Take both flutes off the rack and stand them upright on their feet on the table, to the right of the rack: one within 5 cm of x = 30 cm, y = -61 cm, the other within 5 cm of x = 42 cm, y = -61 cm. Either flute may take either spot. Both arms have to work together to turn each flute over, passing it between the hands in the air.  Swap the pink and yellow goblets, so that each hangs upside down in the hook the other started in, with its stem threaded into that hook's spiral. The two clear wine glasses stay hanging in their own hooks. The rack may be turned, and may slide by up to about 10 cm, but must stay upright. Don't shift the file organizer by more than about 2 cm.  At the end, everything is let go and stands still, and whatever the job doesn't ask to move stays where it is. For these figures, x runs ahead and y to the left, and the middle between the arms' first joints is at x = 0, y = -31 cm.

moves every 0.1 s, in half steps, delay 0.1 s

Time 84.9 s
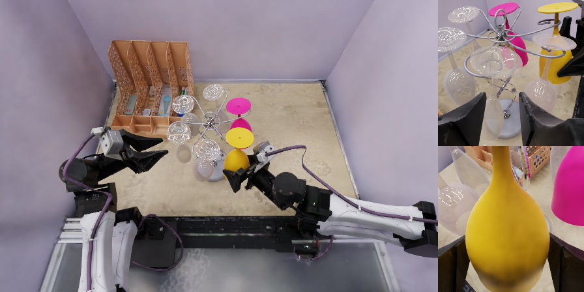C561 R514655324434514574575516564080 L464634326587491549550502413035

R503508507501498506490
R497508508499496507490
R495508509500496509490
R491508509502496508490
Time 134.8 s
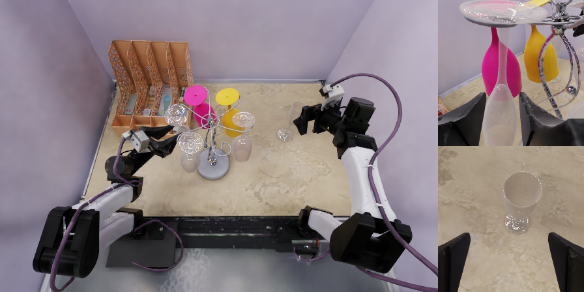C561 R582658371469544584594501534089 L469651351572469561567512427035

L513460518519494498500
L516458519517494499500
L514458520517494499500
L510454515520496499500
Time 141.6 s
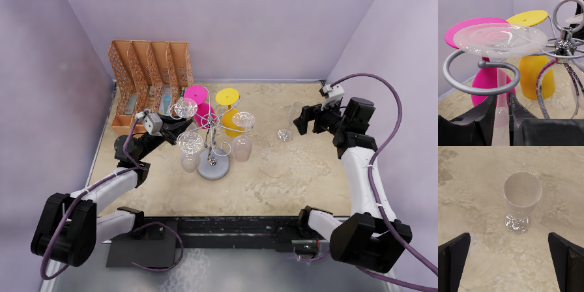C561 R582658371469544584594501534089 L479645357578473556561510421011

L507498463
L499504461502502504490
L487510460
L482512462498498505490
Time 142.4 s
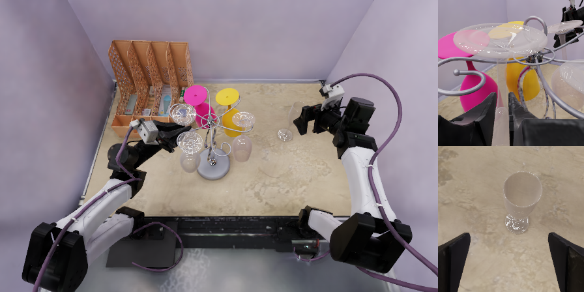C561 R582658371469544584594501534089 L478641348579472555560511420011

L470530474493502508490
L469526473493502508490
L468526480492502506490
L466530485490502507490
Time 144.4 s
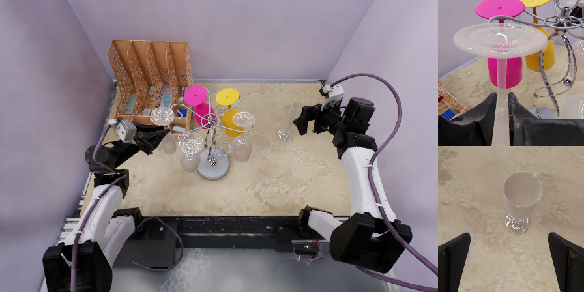C561 R582658371469544584594501534089 L461646349577483561563507423011

L497486495508502503490
L498488496505500502490
L500492496
L501496497
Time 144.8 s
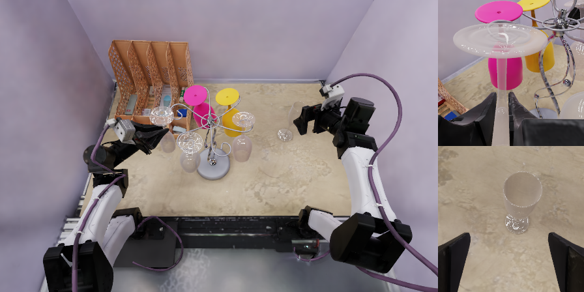C561 R582658371469544584594501534089 L461644348578482560562510422011

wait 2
L501504502
L501504502
L501504502
hold
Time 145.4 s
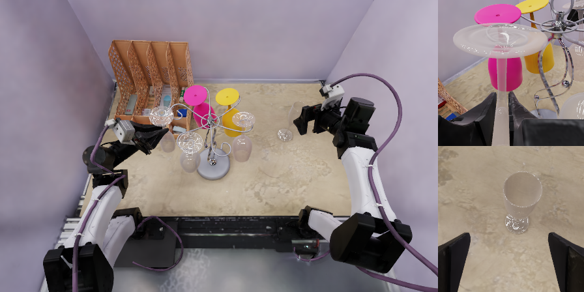C561 R582658371469544584594501534089 L461644348578482560562511422011

hold
hold
hold
hold
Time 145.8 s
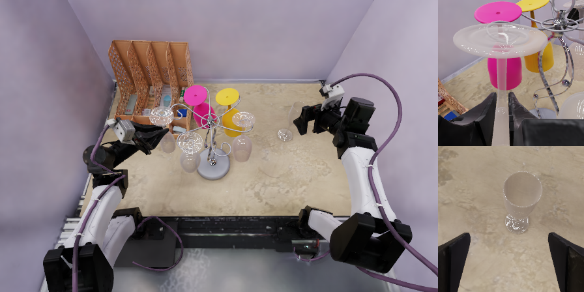C561 R582658371469544584594501534089 L461644348578483560562510422011

hold
R485498492505498496500 L481488507501498502490
R473498484511498490500 L463478511500496504490
R450498469521496483500 L446460512491498504490
R435492462530496479500 L440454509479502503490
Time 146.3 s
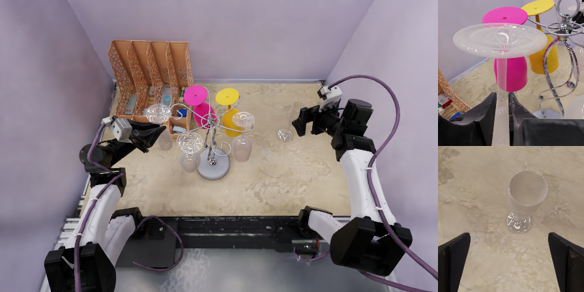C561 R579659369468543584593499536089 L457641350576482562565512425011

R449488471531498481500 L456468501473508500490
R455482475536500478500 L481478489461516492490
R457482476540502477500 L503488479449522487490
R467490482533504480500 L508496479453520485490
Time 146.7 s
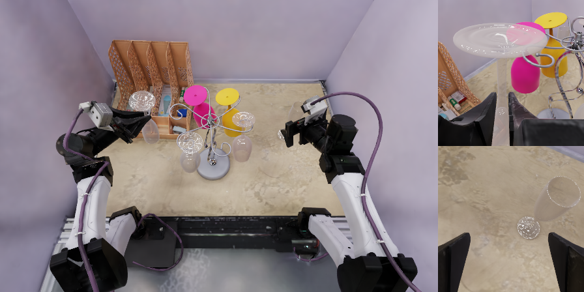C561 R567658362466534588590486541089 L450631351576486564565510425011

R464480475539500479500 L509488473449518482490
R468472475542500478500 L512490470443518478490
R459474464548496475500 L518476463437520475490
R453468458552492475500 L523466456437522475490
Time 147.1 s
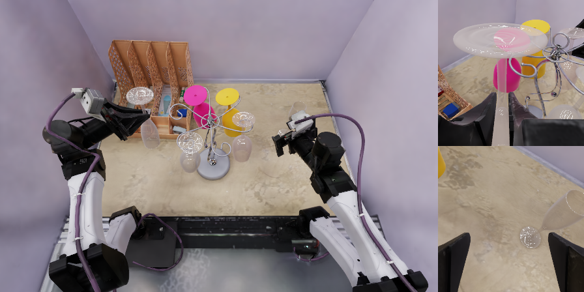C561 R558657355462522590585470543089 L451624347580493560559493420011

R461460461554494474500 L528472451433524472490
R466460461552494475500 L531476450431524471490
R467454458551494473500 L537480451428526470490
R469452457550494474500 L539478452429526472490
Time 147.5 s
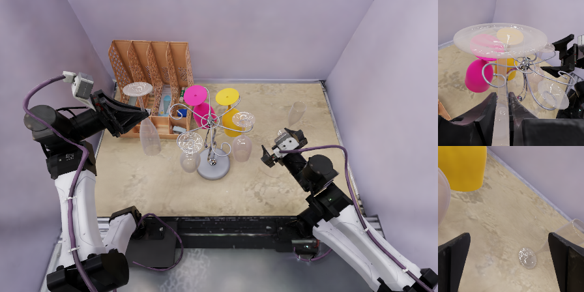C561 R547654346452505588575451544089 L454614341584497554551470420011

R470448455549492472500 L545482454429526472490
R470446455548492470500 L547484455429526472490
R470444455545492470500 L548488462429524472490
R469448453544492466500 L549490468430524474490
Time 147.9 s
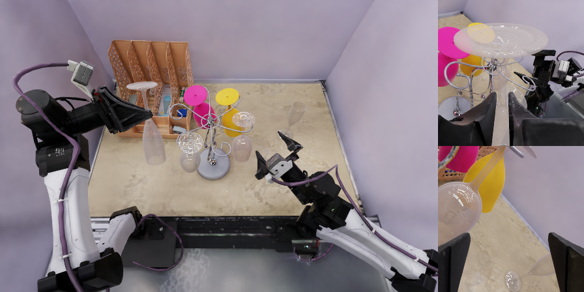C561 R539645336441491580563433539089 L460607335589501546539446426011

R484460472533500476500 L533496482444516480490
R487450473533500476500 L534498488446514484490
R485436469533496476500 L539498493446512484490
R485440474526496481500 L535500494454512487490
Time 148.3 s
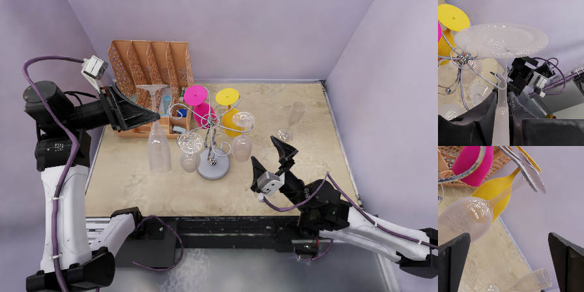C561 R533642329433488573550419532089 L466604331592503538528427437011

R476428465528492480500 L542502500451512486490
R475432466528492475500 L545502505449510487490
R476442469524494475500 L543502506456510488490
R475438466525492473500 L548504508455508488490
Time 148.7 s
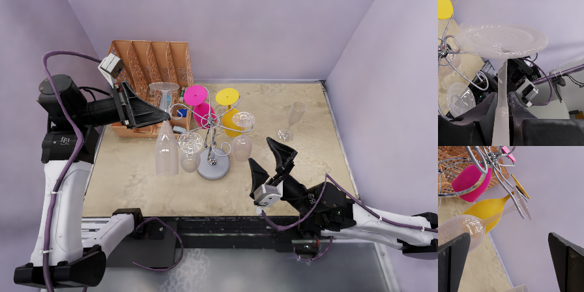C561 R528633322425485565539412525089 L473603330595504531520415451011

R475438466526492470500 L553504513454506487490
R476444467523492474500 L553504513459506489490
R472440465524490471500 L559506516458504487490
R469442464523490469500 L563508521458502487490
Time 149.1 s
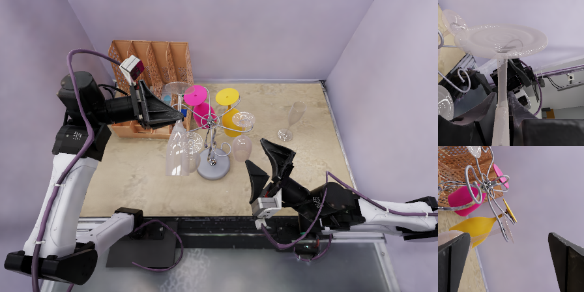C561 R523624315419487557527405518089 L481603330596506527515406468011

R470444465521492470500 L564510518463504487490
R471448467520492473500 L563518521463502487490
R476460474518494473500 L555524522465500488490
R480464476516496477500 L550526521468500489490
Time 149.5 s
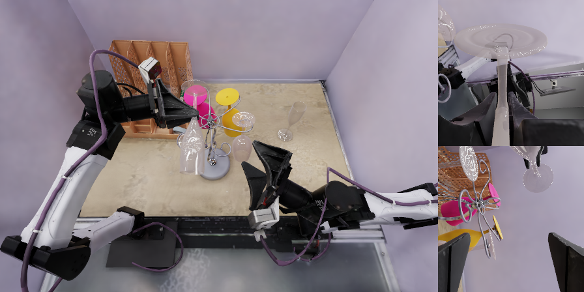C561 R518616309413492549514402510089 L490602331597504524509402482011

R484466481513496481500 L544522517473500491490
R488470484512498483500 L536520516479500492490
R492480493509500487500 L527518514484500494490
R495482494506500490500 L523520511487502495490
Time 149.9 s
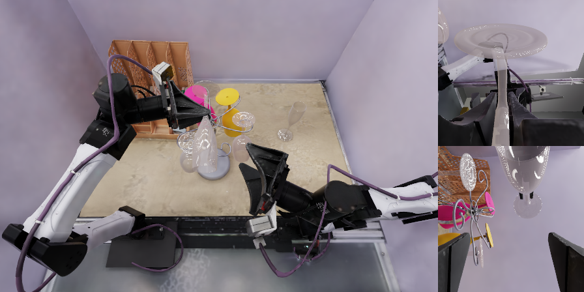C561 R515611305411497545505400505089 L496602332597503524505400492011

R496482495507500492500 L522524509487502495490
R494478492505500493500 L526526508485504496490
R493474490505498493500 L526526508485504496490
R491474491505498493500 L526526508485504496490
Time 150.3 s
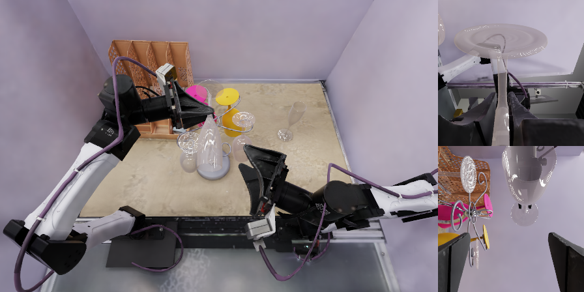C561 R514610304410500544501400503089 L499602333597502525503400496011

R495478494506500495500 L521524508488504497490
R496482497 L516524506490504498490
R499486498 L512522506493504499490
R500486500 L509522505495504498490
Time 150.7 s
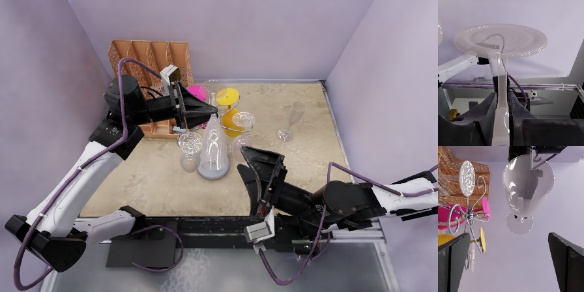C561 R513609303409502542498400501089 L500603334597502525502400500011

R501484502 L510522502495506498490
R501484502 L510524502495506498490
R503486501 L509520500496506500490
R501492502 L505512497497506499490
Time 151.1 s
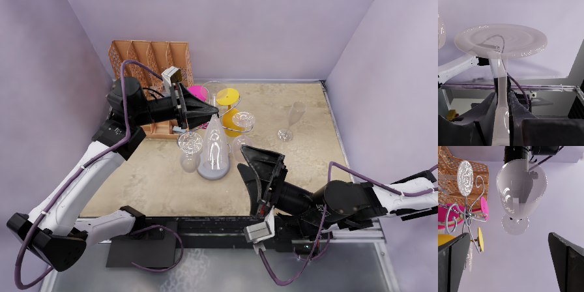C561 R513608303410502543498400500089 L501605335597502525502400502011

L501502493
L498498492
L499498494
L498498496
